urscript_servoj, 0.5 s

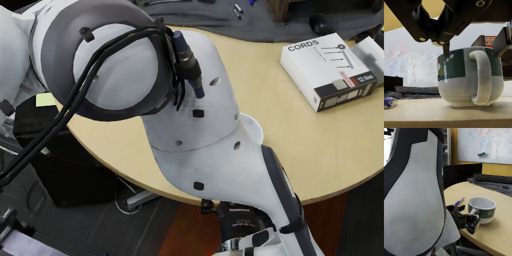R joints -18 61 -36 -125 120 70 -164, 471 -257 79, 90 41 -11, 41 -91 -5, 62. Camera 31 -356 814, 55 24 -80, 40 -92 0
servoj([-0.3087, 1.0585, -0.6261, -2.1851, 2.0980, 1.2157, -2.8536])
rq_move(75)

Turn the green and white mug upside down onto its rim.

servoj([-0.2768, 1.2599, -0.6266, -2.0551, 2.2644, 1.0551, -2.8656])
rq_move(127)
